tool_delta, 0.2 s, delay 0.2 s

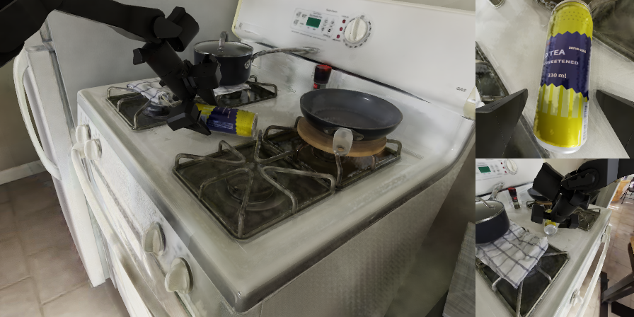R -47 306 651, 56 81 19, -13 31 -94, 86. Camera 337, 3 54 84, 100 -5 0

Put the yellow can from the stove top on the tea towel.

R500500500500500500456
